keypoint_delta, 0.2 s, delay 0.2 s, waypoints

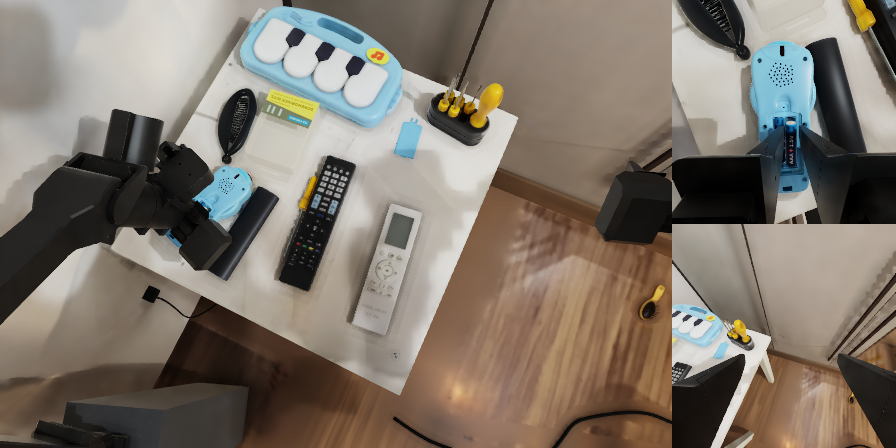R 332 462 173, 9 63 78, 99 -1 -11, 86. L -206 718 214, 25 94 22, 70 -2 -71, 14. Camera 762, 0 96 26, 100 0 0

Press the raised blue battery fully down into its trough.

R500500500500499500500499500 L519487521470512458458512469
